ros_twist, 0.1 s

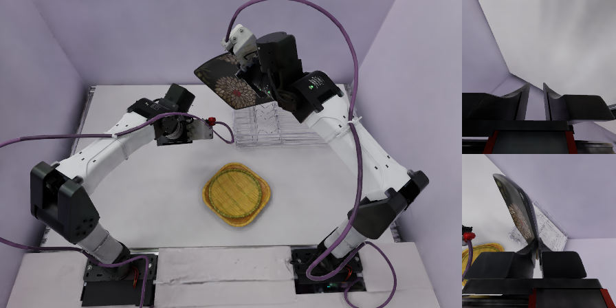R 404 -91 376, 85 28 -44, 49 -70 52, 5. L 359 176 187, 49 3 -87, -87 -7 -49, 31. Camera -123 2 852, 52 -3 -85, -3 -100 2

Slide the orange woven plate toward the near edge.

right_twist: {linear: {x: 0.007, y: -0.088, z: 0.006}, angular: {x: -0.72, y: 0.02, z: 0.13}}
right_gripper: {position: 0.000}
left_twist: {linear: {x: -0.024, y: -0.122, z: -0.061}, angular: {x: 0.22, y: 0.03, z: -0.36}}
left_gripper: {position: 0.031}
